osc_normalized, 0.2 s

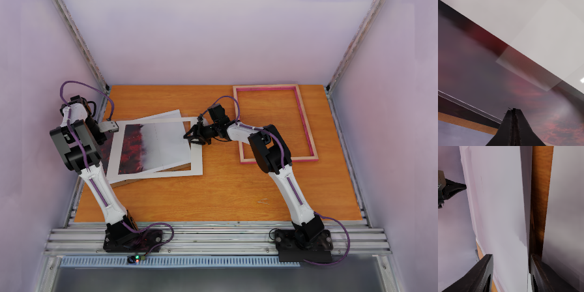R 425 133 30, -3 89 -46, 0 -46 -89, 29. L 408 519 21, 2 4 -100, -80 -60 -4, 0. Camera -163 4 967, 51 -1 -86, 0 -100 1

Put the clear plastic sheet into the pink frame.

[-0.001, 0.003, 0.001, 0.000, 0.000, 0.000, 0.36, 0.000, 0.003, -0.004, 0.000, 0.000, 0.000, 1.00]
